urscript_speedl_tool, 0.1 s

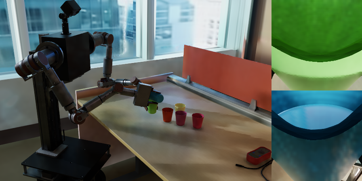R 139 679 1725, 94 27 20, 25 -96 12, 66. L 111 786 1803, 28 26 -92, -96 0 -29, 66. Camera 868, 0 34 94, 100 0 0

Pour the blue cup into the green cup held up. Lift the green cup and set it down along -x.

speedl(in_tool([-0.008, -0.011, 0.003, 0.00, 0.13, 0.37]), a=5) # right
rq_move(30) # right
speedl(in_tool([0.000, 0.000, 0.000, 0.00, 0.00, 0.00]), a=5) # left
rq_move(31) # left
